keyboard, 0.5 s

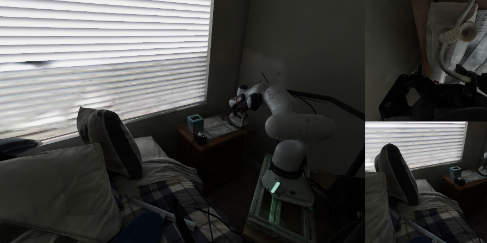R 540 724 1483, 13 91 40, -86 31 -41, 74. Camera 816, 0 48 88, 100 0 0

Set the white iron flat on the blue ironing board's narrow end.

-
